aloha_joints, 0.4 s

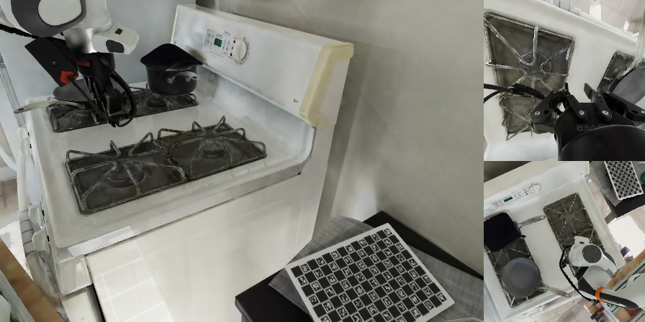R joints 22 -15 4 -156 18 151 17, 392 209 104, 11 21 -97, 9 97 22, 45. Camera 70 -466 410, 66 53 -53, 65 -76 4
[0.389, -0.258, 0.071, -2.717, 0.309, 2.644, 0.297, 0.51]

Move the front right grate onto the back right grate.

[0.305, -0.369, 0.050, -2.809, 0.146, 2.579, 0.206, 0.51]
